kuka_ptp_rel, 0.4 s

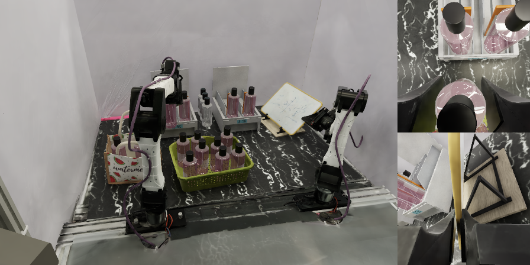R joints -36 114 38 75 -47 45, 418 -435 111, 98 19 -1, 12 -69 -71, 6. L joints -16 93 83 -26 -14 -8, 449 217 228, 82 3 -58, 1 -100 -3, 50. Camera -653 264 776, 83 -14 -54, -16 -99 0

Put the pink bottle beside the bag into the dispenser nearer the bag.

R: PTP_REL {A1 0.52, A2 -0.29, A3 -0.78, A4 0.51, A5 0.77, A6 0.59}
R: GRIP(0.0)
L: PTP_REL {A1 1.01, A2 0.23, A3 -1.40, A4 1.84, A5 1.28, A6 0.41}
L: GRIP(8.3)
